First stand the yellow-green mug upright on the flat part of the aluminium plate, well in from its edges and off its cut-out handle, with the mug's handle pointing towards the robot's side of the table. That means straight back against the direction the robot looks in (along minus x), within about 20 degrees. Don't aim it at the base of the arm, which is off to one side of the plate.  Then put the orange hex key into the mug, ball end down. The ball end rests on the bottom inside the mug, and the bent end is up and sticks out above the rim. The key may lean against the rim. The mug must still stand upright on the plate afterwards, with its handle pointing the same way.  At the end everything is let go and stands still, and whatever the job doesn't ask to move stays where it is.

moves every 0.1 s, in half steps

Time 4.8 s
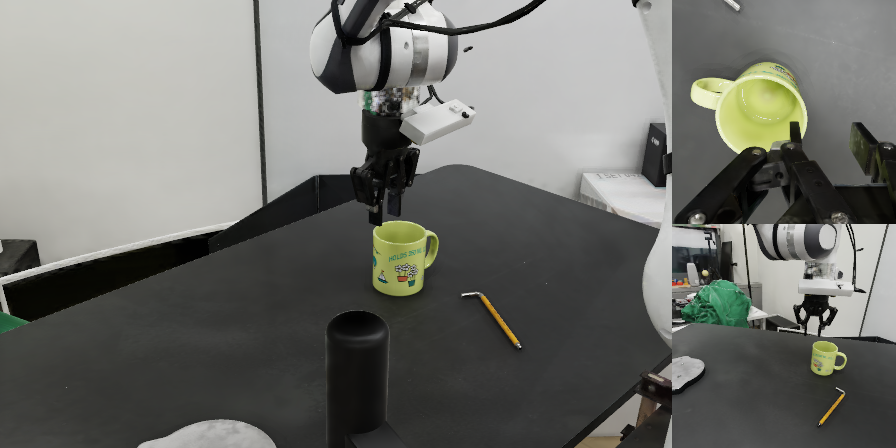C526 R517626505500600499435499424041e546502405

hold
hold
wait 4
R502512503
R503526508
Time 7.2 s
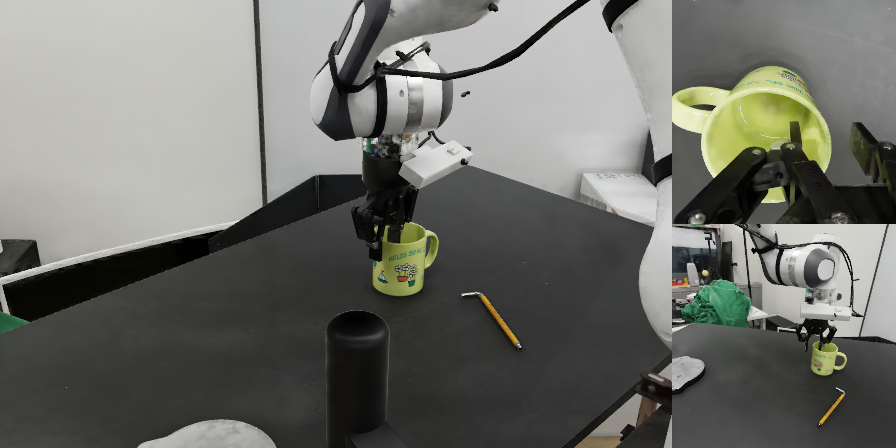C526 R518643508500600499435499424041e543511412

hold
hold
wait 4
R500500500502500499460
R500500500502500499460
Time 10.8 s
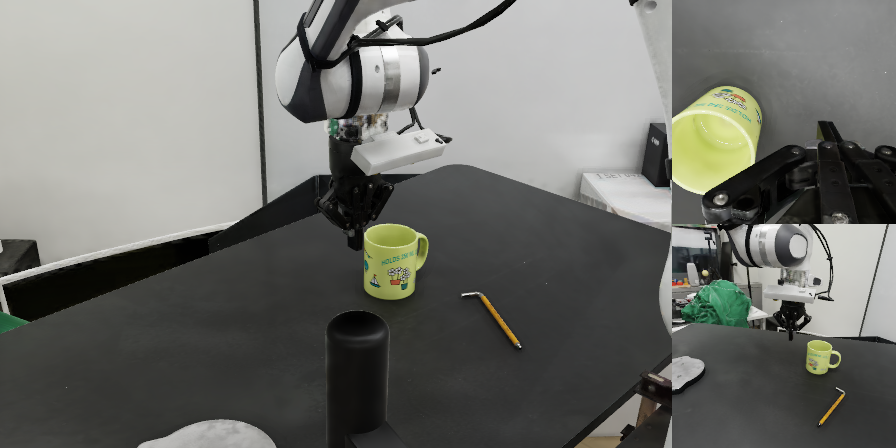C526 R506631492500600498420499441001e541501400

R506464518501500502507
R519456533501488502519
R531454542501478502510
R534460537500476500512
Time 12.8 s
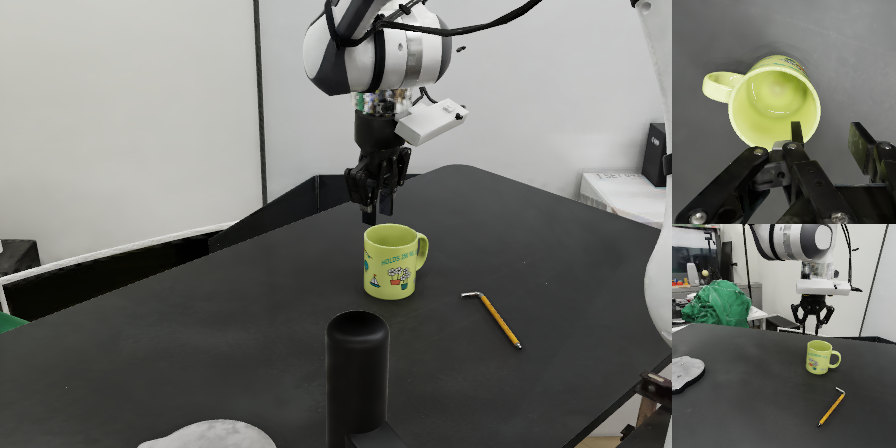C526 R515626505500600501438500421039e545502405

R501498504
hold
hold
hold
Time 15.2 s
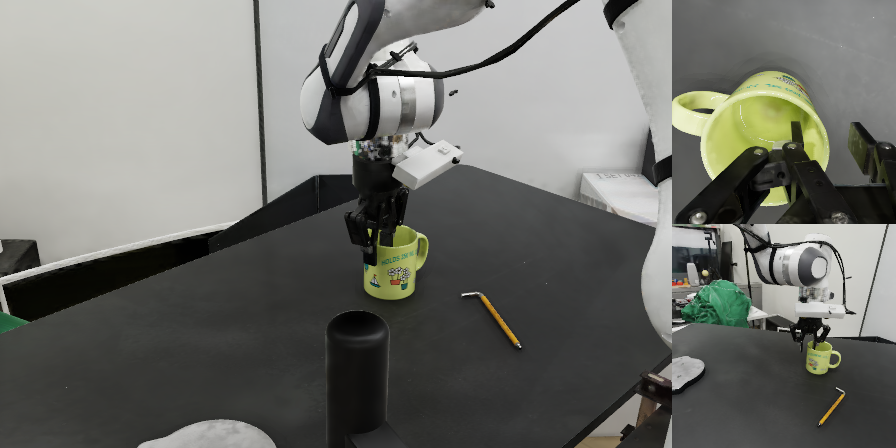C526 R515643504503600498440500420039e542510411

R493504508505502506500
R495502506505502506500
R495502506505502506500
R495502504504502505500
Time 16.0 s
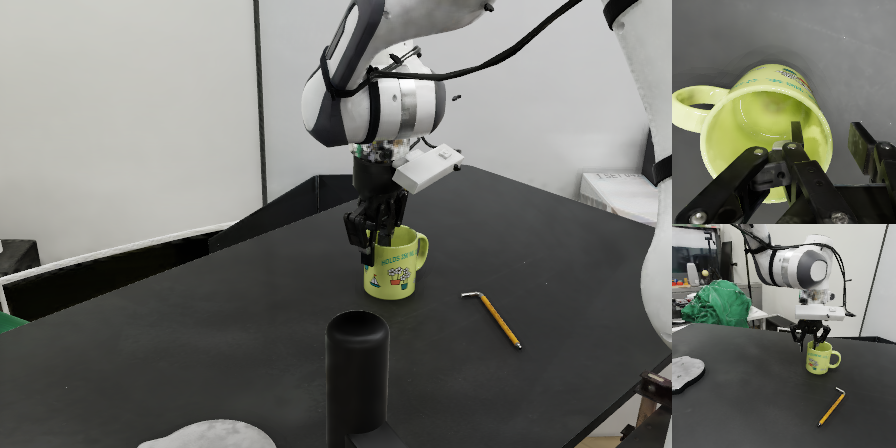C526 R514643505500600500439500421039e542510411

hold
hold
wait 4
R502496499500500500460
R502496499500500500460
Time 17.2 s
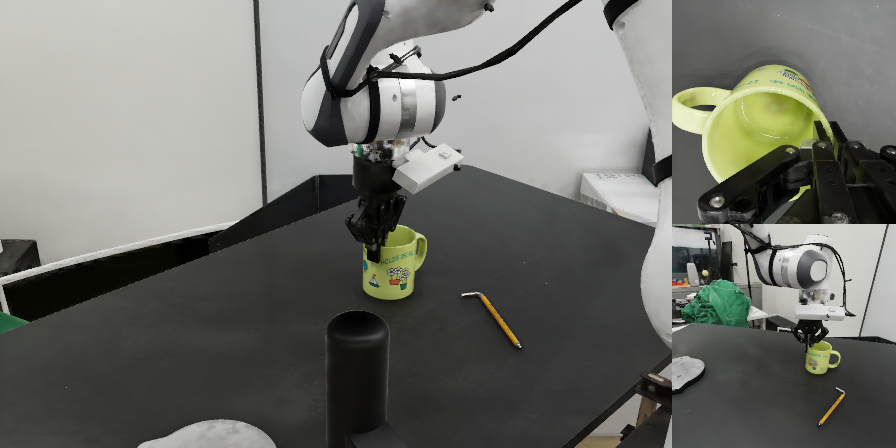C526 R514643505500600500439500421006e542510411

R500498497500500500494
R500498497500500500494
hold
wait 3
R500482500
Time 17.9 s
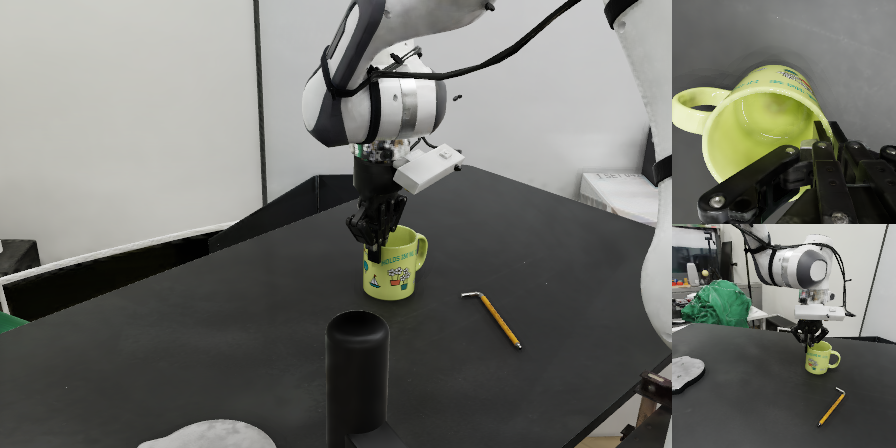C526 R515643504500600500439500421006e542510411

R500464500
R491430487502514499494
R482398471499526498494
R469408444499536498494
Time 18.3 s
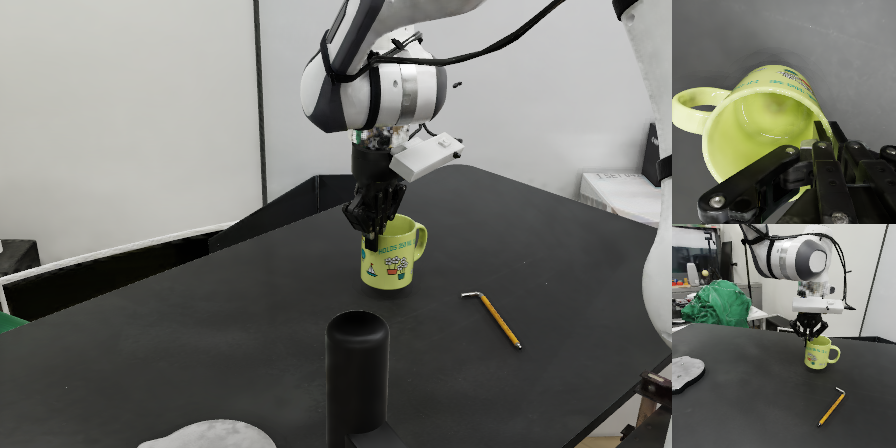C526 R513638504499600501436500423006e543507408

R459428421498538497494
R457456408496538495494
R474478427496528495494
R478488432498528494494
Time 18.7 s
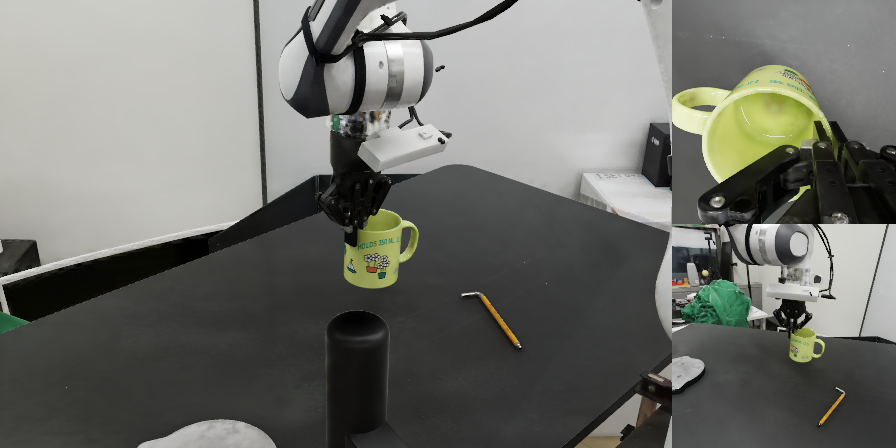C526 R505630493498600500424498435006e542499399

R477490438501532494494
R470488432502536493494
R475488449504528495494
R471486447504528495494
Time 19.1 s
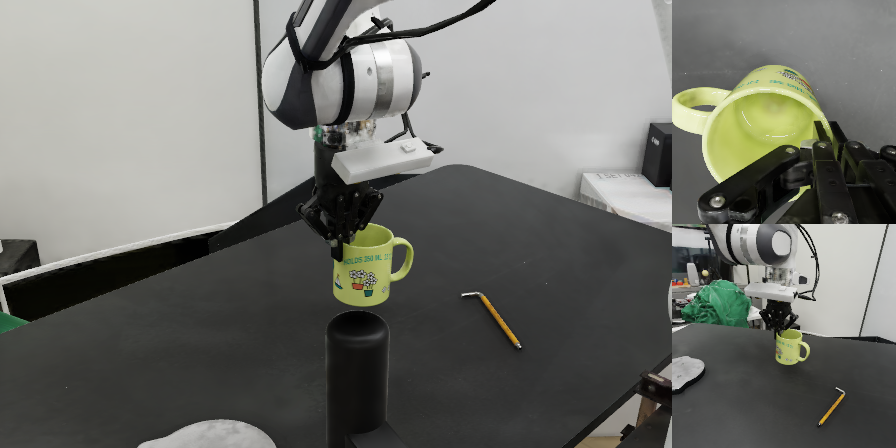C526 R499630481498600498415497447006e541496394

R471486444504530495494
R466486436505534494494
R475486452506526495494
R472486448506528495494
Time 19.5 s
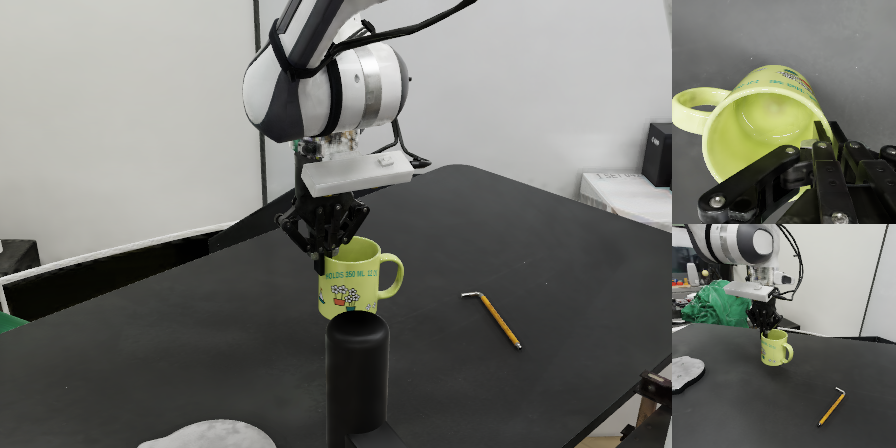C526 R493630471498600498409498459006e541494389

R470486445505530496494
R467486438504534495494
R474488455504526495494
R472488451505528496494
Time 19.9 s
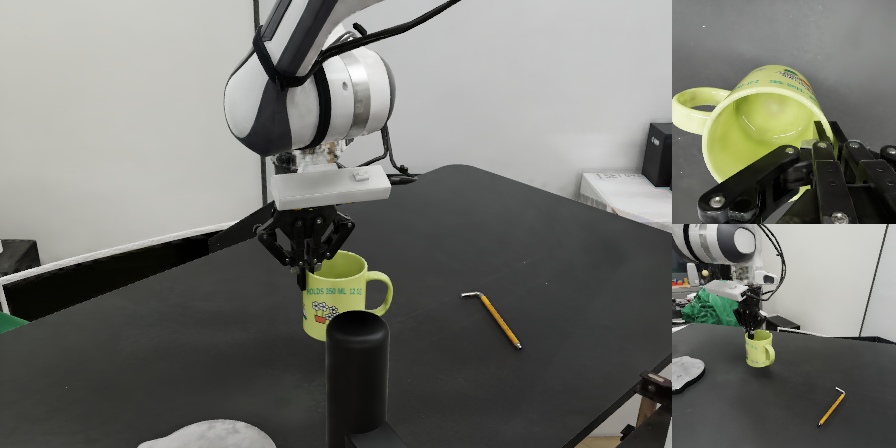C526 R488630461499600498404498471006e540492384

R468488449506530495494
R462488438506534495494
R471488454505526496494
R468486449505528496494
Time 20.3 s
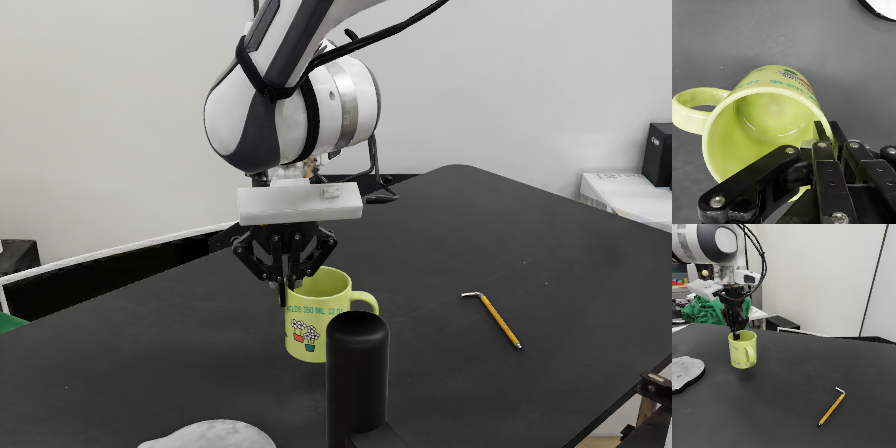C526 R482630451499600498401499484006e540490380

R468486449505530496494
R462486441505534496494
R470488455505526496494
R467488452505528496494
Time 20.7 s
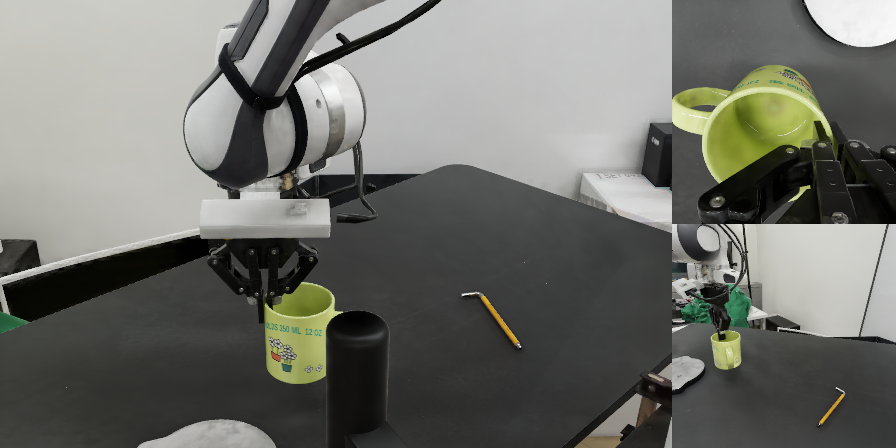C526 R476629441499600498400499497006e540489376

R465490449505530496494
R459488441505534496494
R465490456506526498494
R463488453506528498494
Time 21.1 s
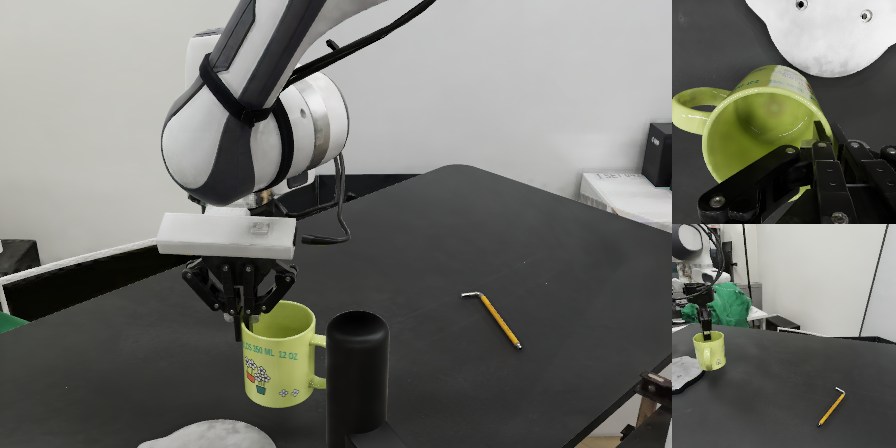C526 R470629431499600498401500511006e539489373

R462490448506530498494
R455490439505534496494
R464490454505526496494
R461490450503528498494
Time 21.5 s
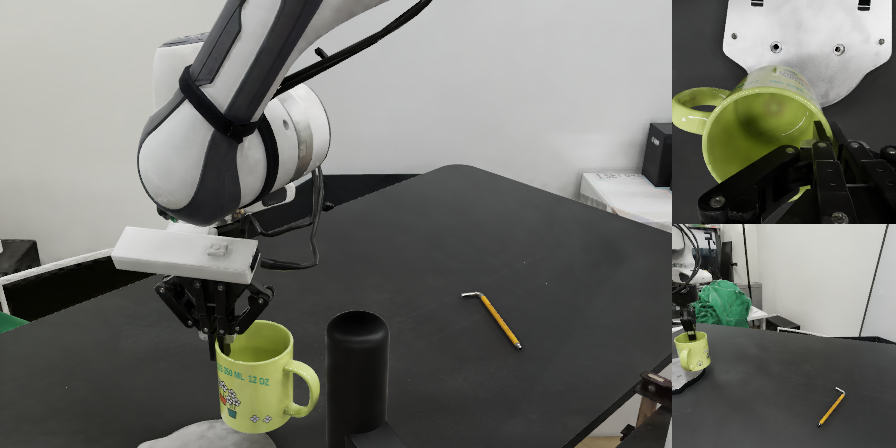C526 R465629422500600498403500524006e538488370

R460490445503530498494
R454490437503534498494
R462490451503526498494
R463494453503526498494
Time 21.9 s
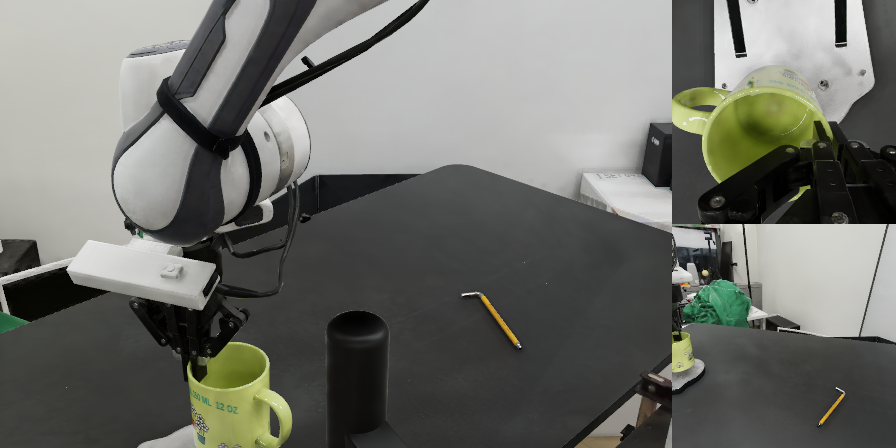C526 R460629413499600498406500535006e537488367

R466498460505524496494
R466500463505524496494
R466502468505522496494
R468504474503518498494
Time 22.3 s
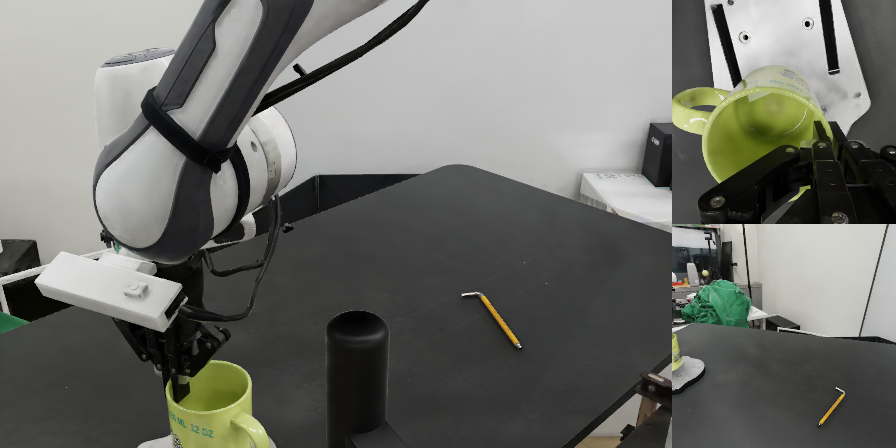C526 R456629405499600498411500546006e537488365

R471504484505514496494
R475510493505512496494
R477514499505510496494
R477518502505508496494
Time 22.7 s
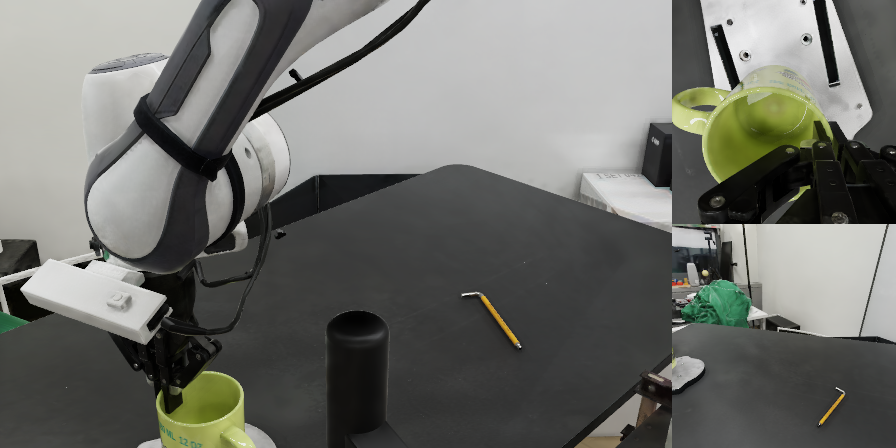C526 R455629402500600498413501549006e536488364

R477522502505508496494
R474524502504508499494
R474520502504506499494
R475514503503506498494
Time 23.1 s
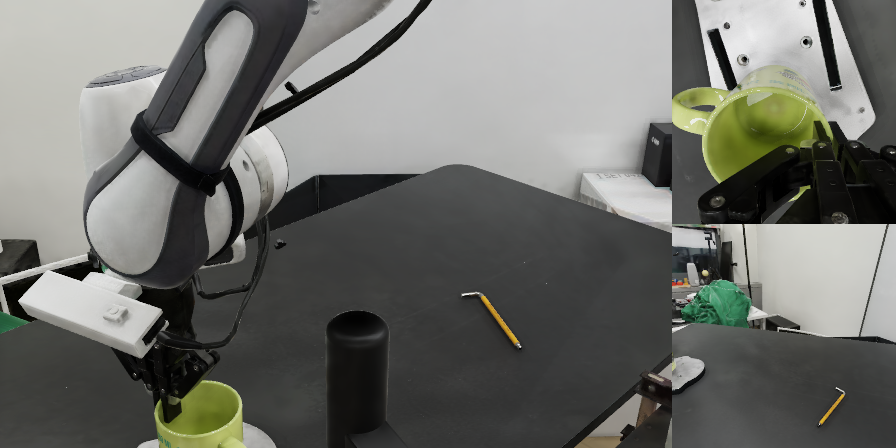C526 R454632401500600499414500550006e534489364

R476510505503506498494
R476506505503506498494
R476504508
R476504508
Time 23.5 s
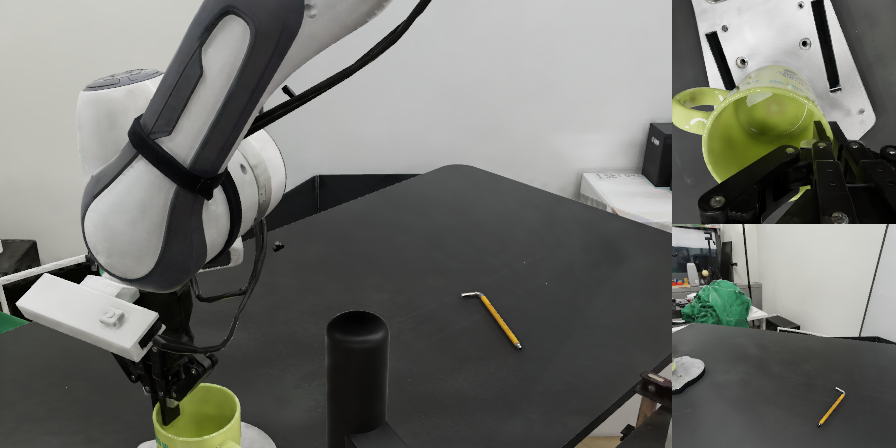C526 R454632401500600499414500552006e534490364

R480504507
R489506505
R495504504
hold
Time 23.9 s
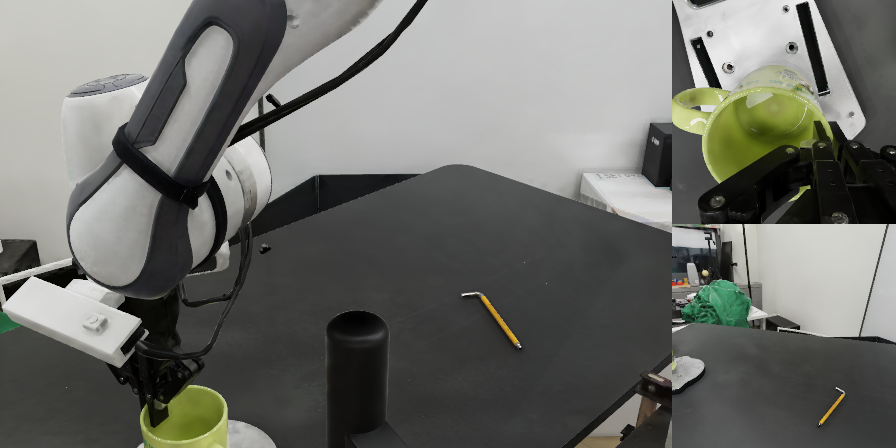C526 R451633402500600500415500553006e531491364

R506498501
R507494500
R507494500
R506494501
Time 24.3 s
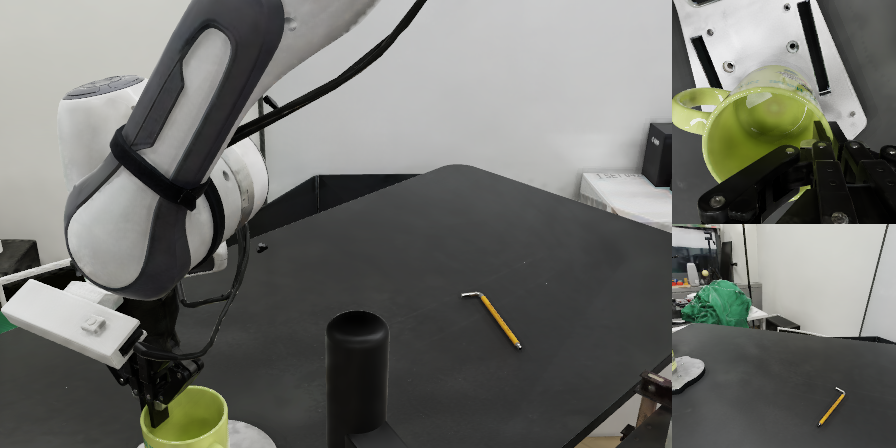C526 R451634402501600501415501553006e531491364

R506494501
R506494501
R504494499
R503494500
R504494499
R503496498
R503498498
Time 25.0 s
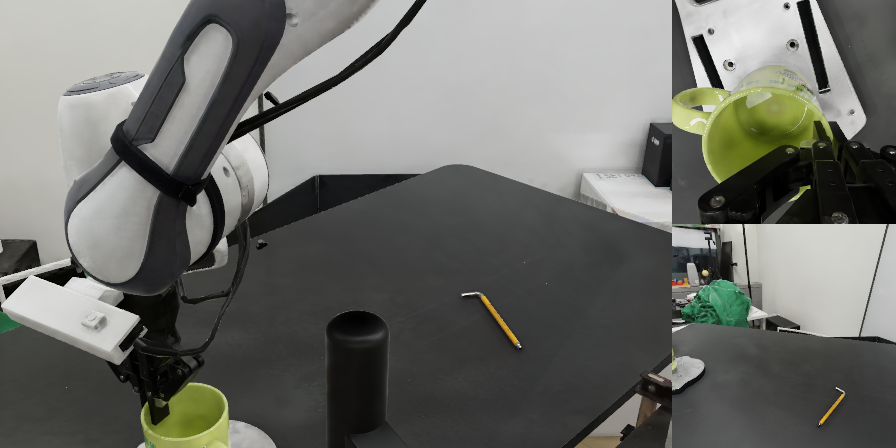C526 R451633402501600500415501553006e531491364

R503500498
R504502499
R504502499
hold
hold
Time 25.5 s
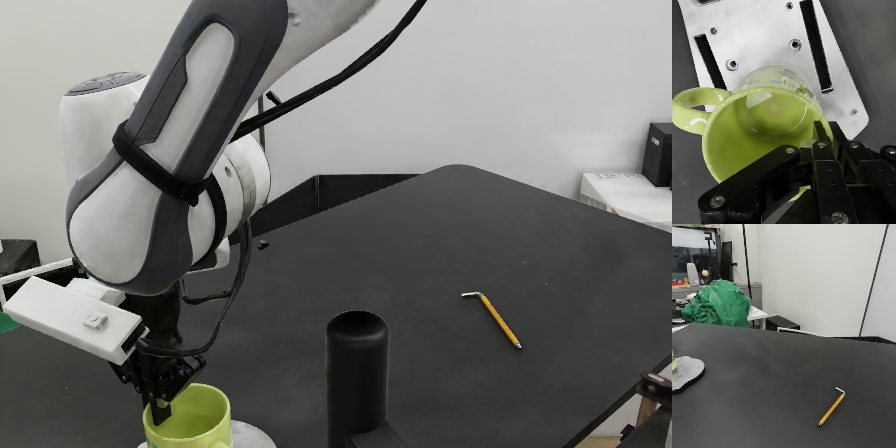C526 R452633402501600500415501553006e532491364

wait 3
R497508502
R498514504501504502494
R498514504
R495518504
R492524506
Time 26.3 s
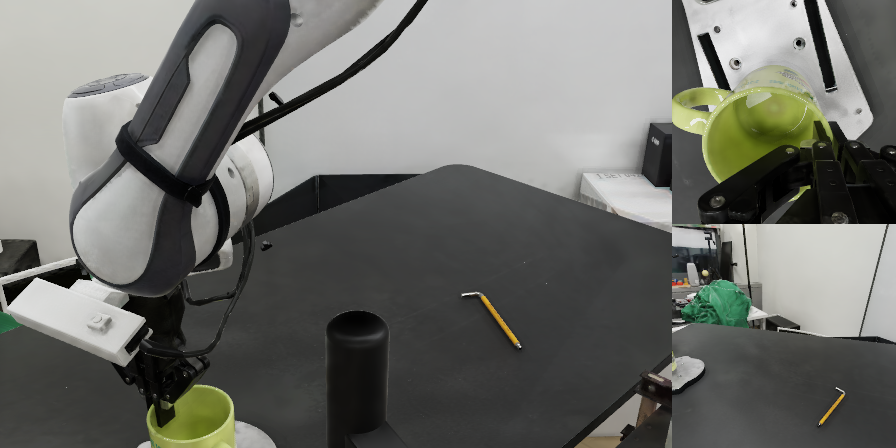C526 R453634402502600500415502553006e532491364

R489528505500506503494
R489528505500506503494
R486528505500506503494
R486526505501506504494
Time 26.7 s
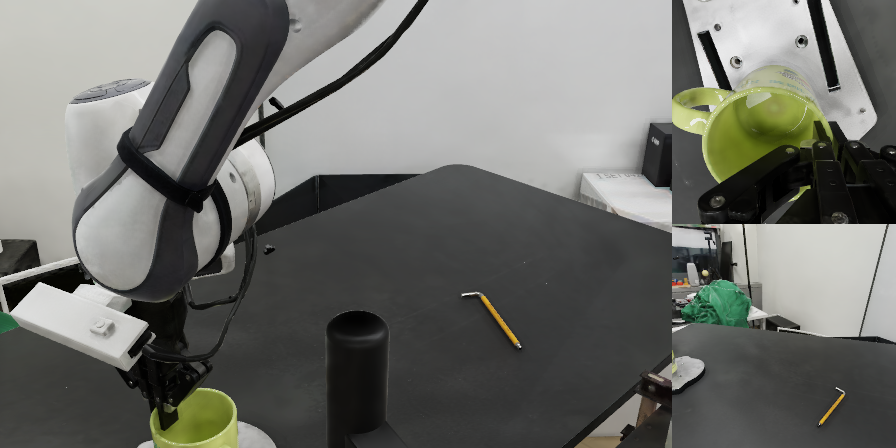C526 R453635402502600500415502553006e531491364

R484524505501506504494
R485520503501506504494
R485520503500506503494
R484518502500506503494
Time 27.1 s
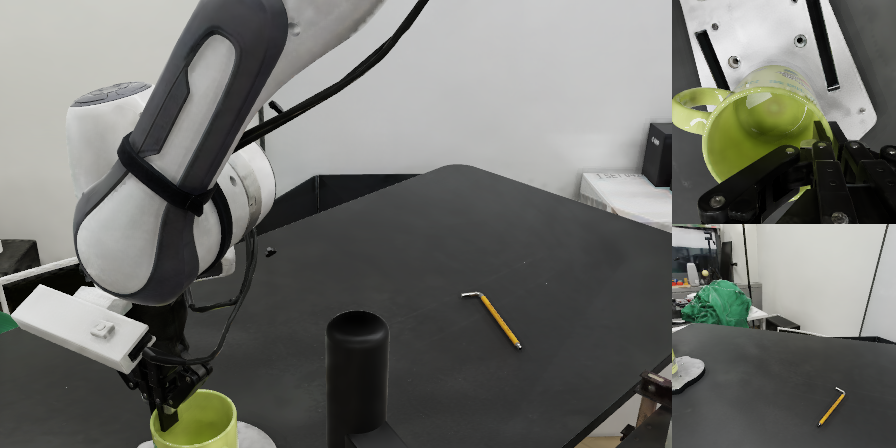C526 R453635402502600500416501554006e530492364

R484518502500506503494
R487516502
R488512501
R487506499
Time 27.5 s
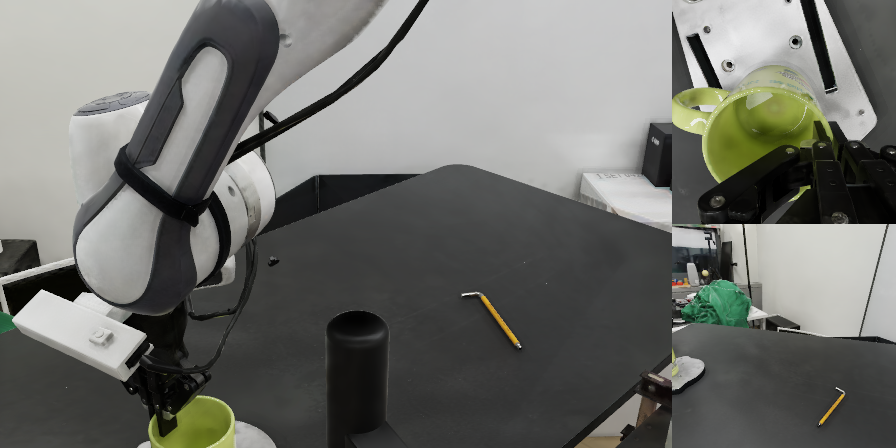C526 R452638402501600501417501556006e529493364

R489502498
R493498498
hold
hold
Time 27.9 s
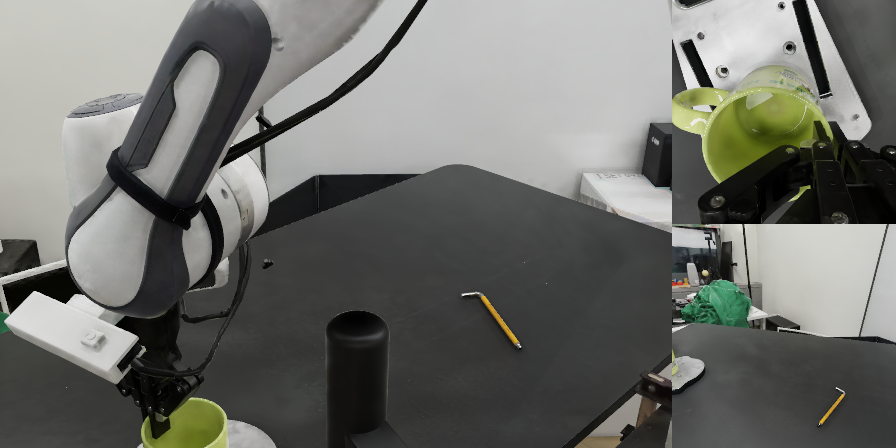C526 R451638402501600501417500556006e528493364

R504498502
R504498502
R504498499
R503498498
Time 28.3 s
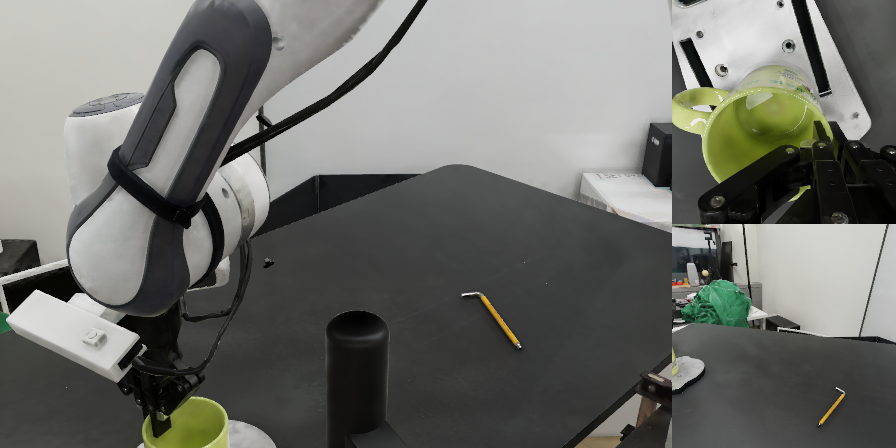C526 R451638403501600500417500556006e528493364

R503498498
R503498498
R503498498
R503498498
R503498498500498500526
R503498498500498500526
R503498498500498500525
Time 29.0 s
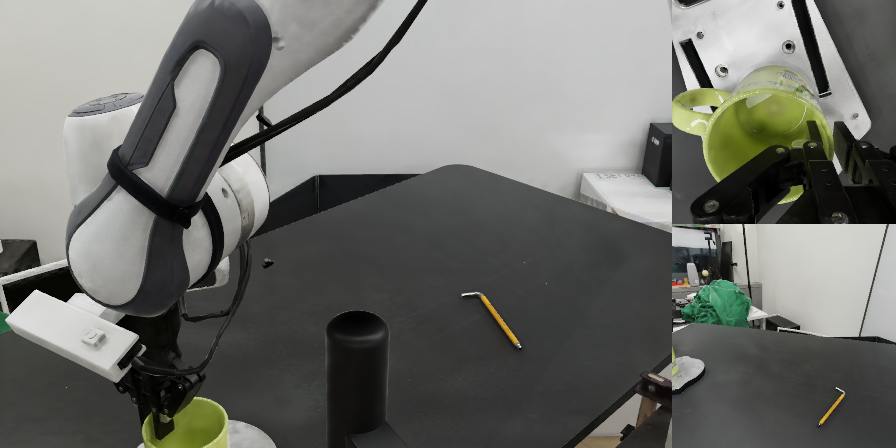C526 R451638402500600500417500556021e528493364

R504500499500498500515
R504500499500498500506
R506500501
R506500501
R506500501
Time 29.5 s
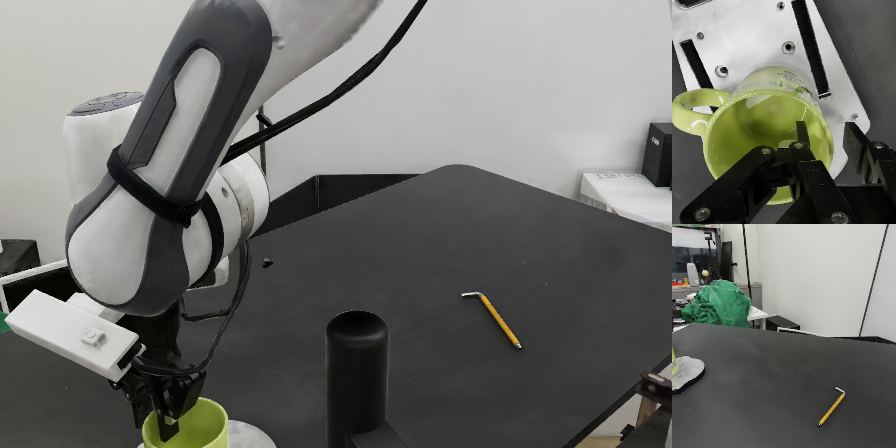C526 R451638402500600500417500556032e528493364

R504500499
R504500499
hold
hold
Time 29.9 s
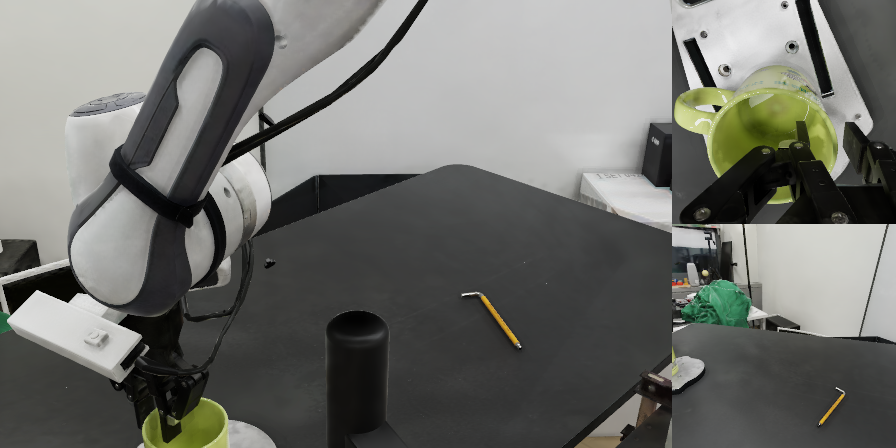C526 R451638402501600500417500555032e529493364

R500482503
R500462503
R511424512497496500500
R524392519496492498500
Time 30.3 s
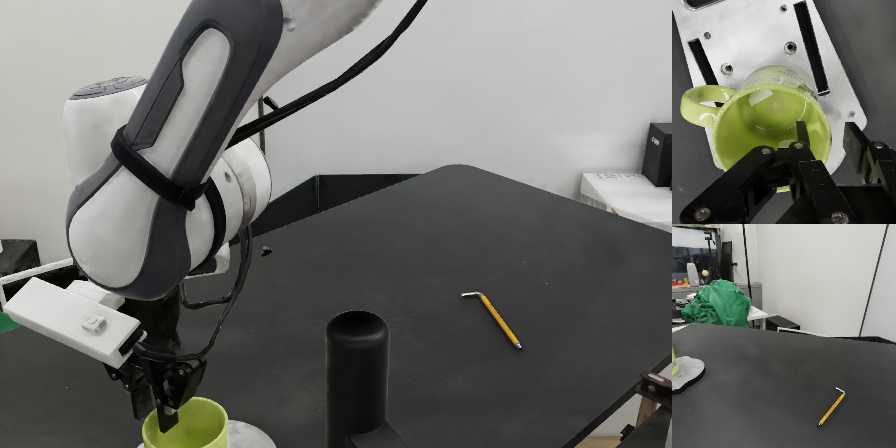C526 R451634402500600500416500555032e531491364

R545404541494490499500
R563426556493488500500
R577458565493486500500
R564484547494490499500
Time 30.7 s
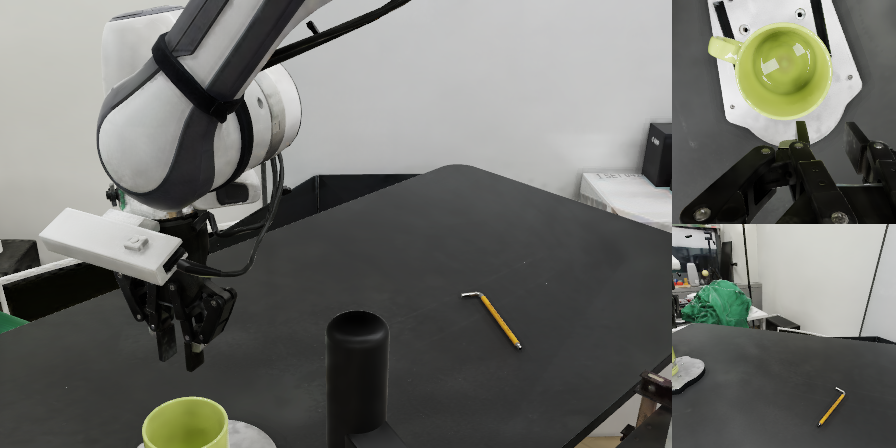C526 R459621410499600496413501549032e543486366

R562498544494490499500
R559506543494488499500
R565508552493486500500
R552506544493490500500
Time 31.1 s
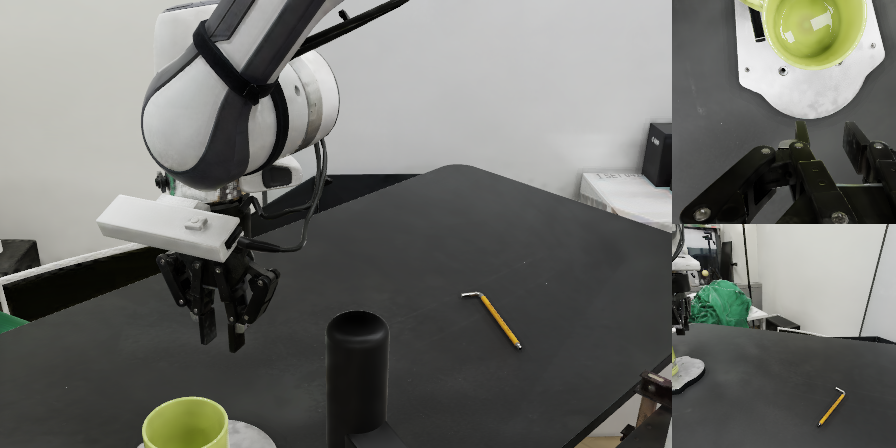C526 R468621418500600494410502543032e546485368

R553506545493492500500
R556504546491490502500
R562506551491488502500
R551504542491492502500
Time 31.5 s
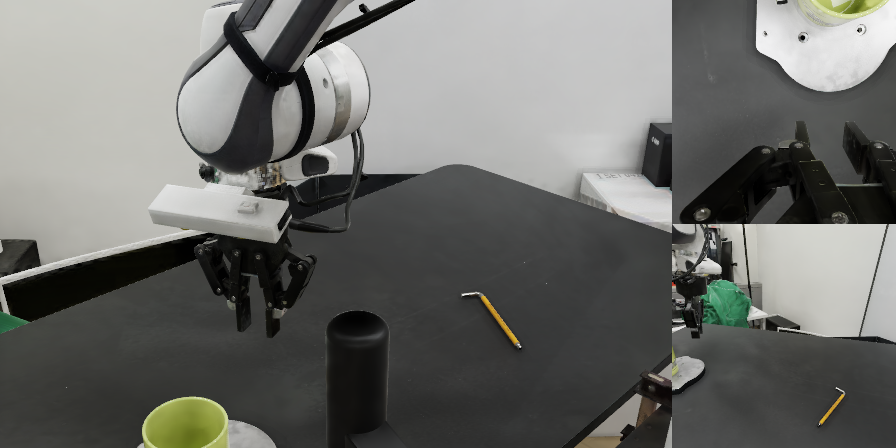C526 R477622426500600492407503537032e548484370

R553504545491492502500
R553504548491490502500
R560506555491488502500
R549506546491492502500
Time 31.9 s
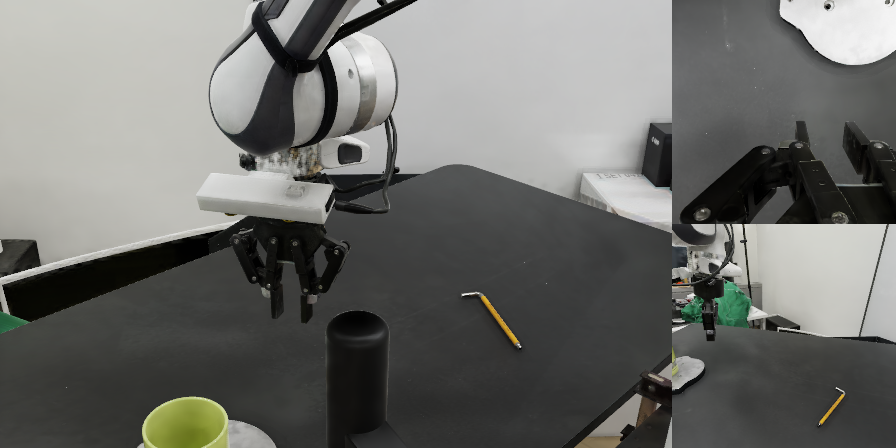C526 R486623433500599488405504532032e550484372

R551508549491492502500
R552508554491490502500
R558510562493488500500
R545510554493492500500
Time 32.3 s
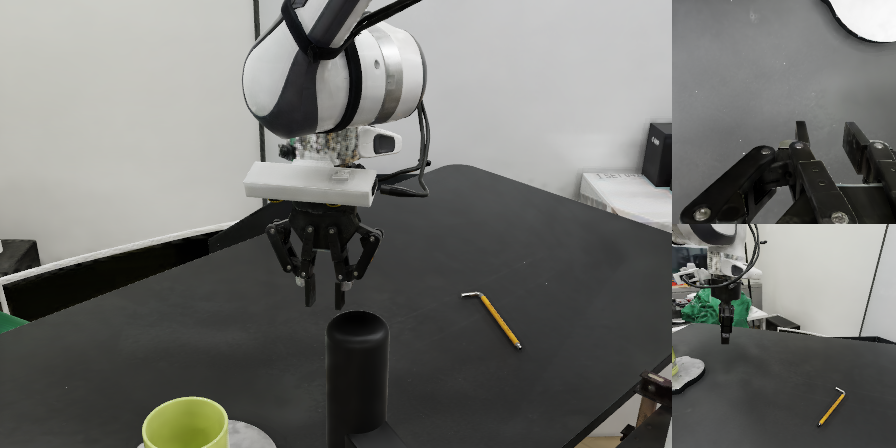C526 R496623440499599485403503526032e552484374

R544512560493492500500
R544514564492490499500
R553518573492488499500
R542518564493492498500
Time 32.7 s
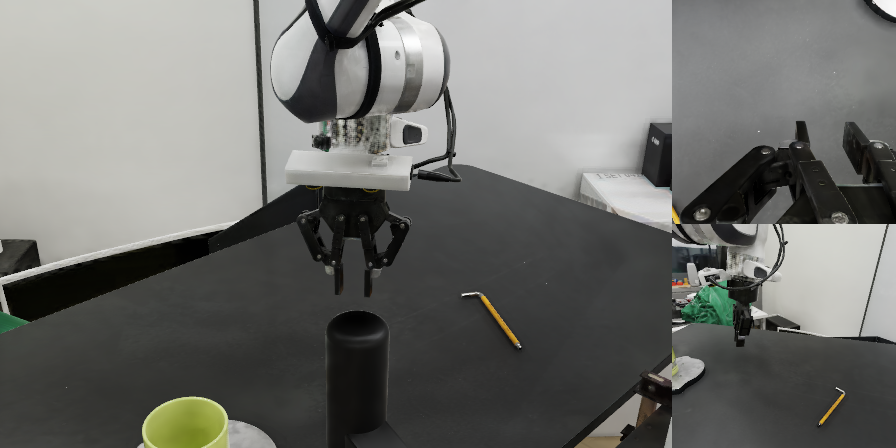C526 R503623446499598482402503521032e552485377

R545520569493492498500
R546518570493490498500
R554518577492488499500
R544518567493492498500
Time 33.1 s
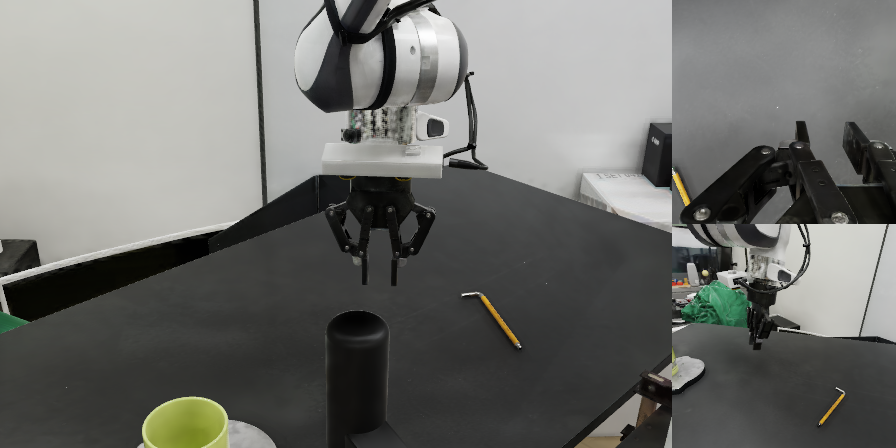C526 R513624455500598479401503514032e551487381

R546518570493490498500
R549520571492490499500
R555520579492488499500
R545518569493492498500
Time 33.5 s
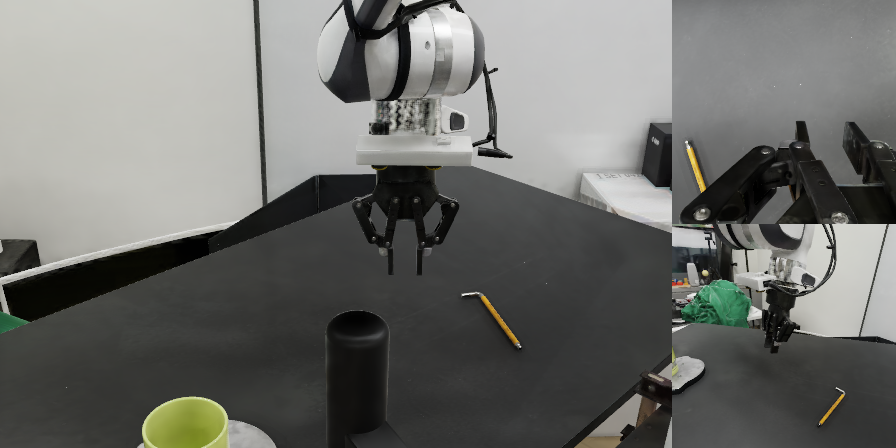C526 R522625462501597476400503508032e550489386

R548520572493490498500
R549520573493490498500
R555520579492488499500
R545520569493492498500
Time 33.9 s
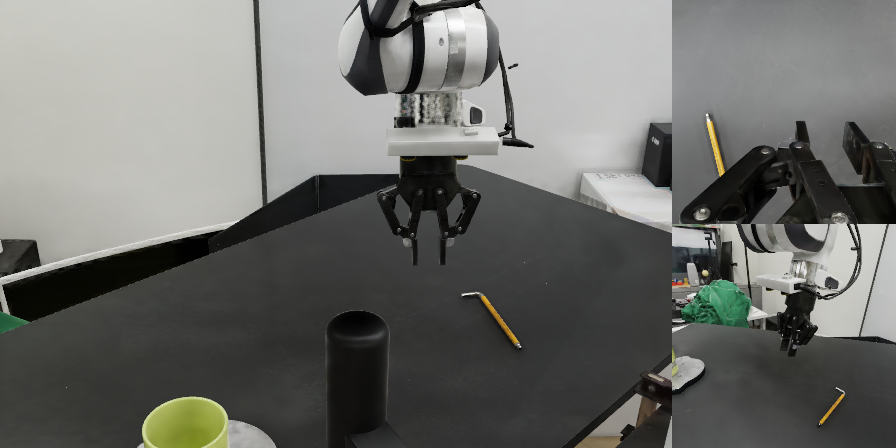C526 R531626470502596473400502502032e549492392

R549520573492490499500
R550520575492490499500
R557522582492488499500
R545520571493490498500
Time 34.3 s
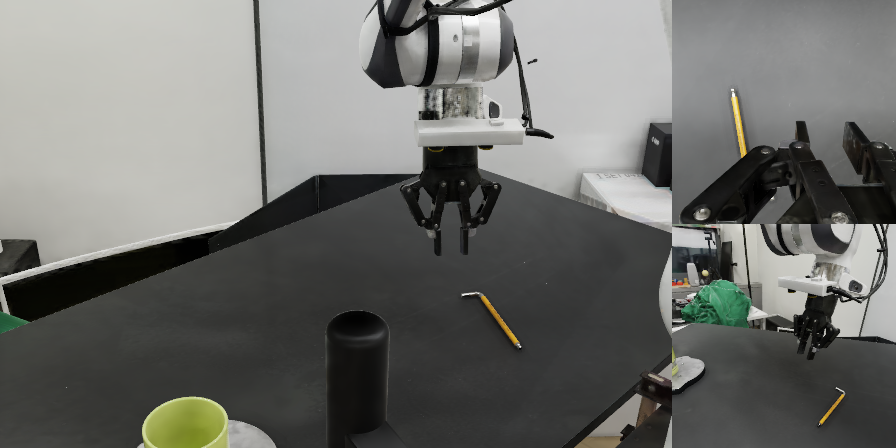C526 R538626477502596471400502497032e549495397

R549524573493490498500
R550526575493488498500
R557526582492488499500
R545524571493490498500
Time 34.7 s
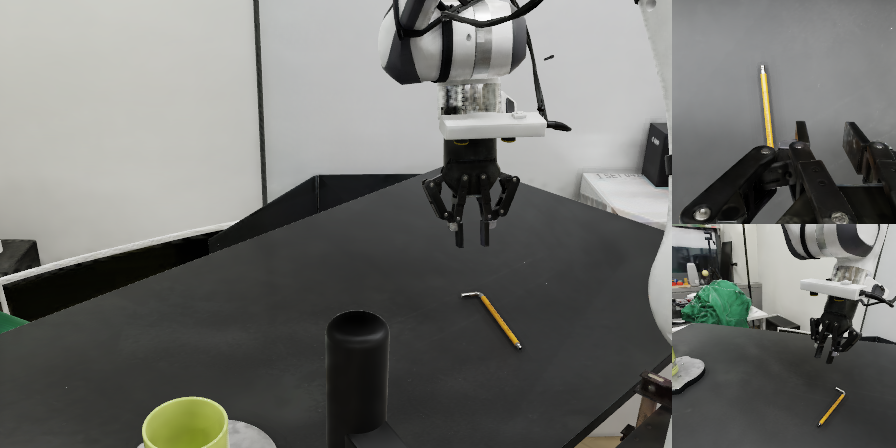C526 R547627485504595468400501491032e549500404

R538538566493490498500
R528548559493490498500
R522554553494490499500
R519554550494492499500
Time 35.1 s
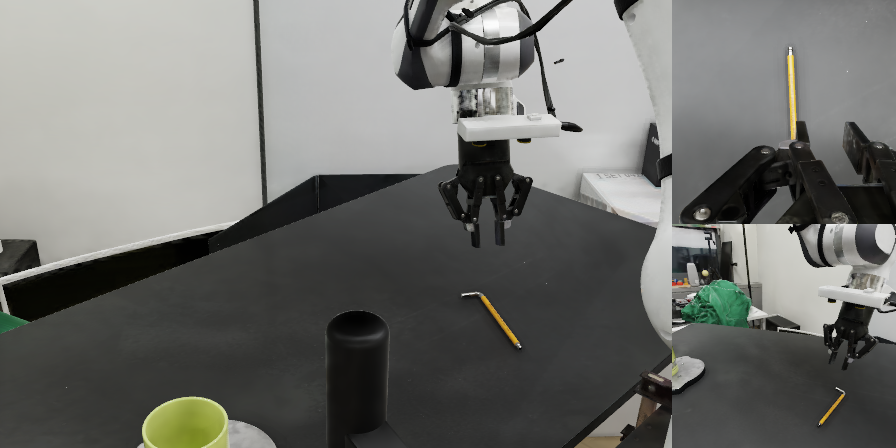C526 R555631492506594466401501485032e549506411

R516548545494494499500
R508538538494496499500
R499534533
R493534528
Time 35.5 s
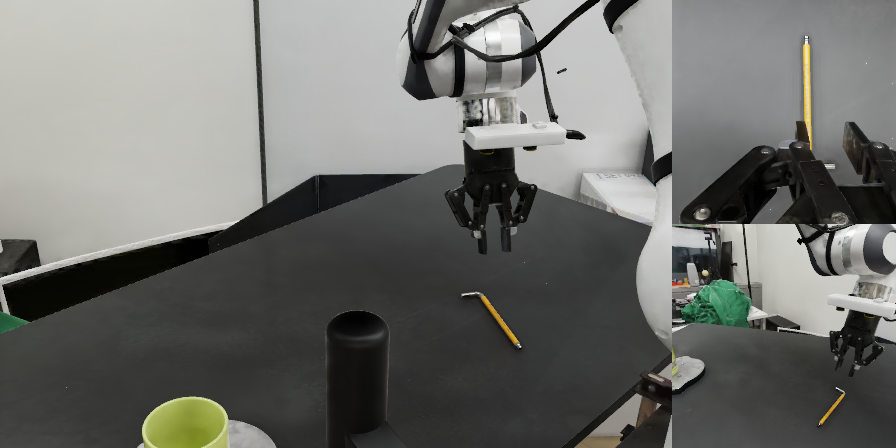C526 R558635494507593465401501483032e549511415

R492534523498498501500
R493534520
R493536520497498500500
R494536522
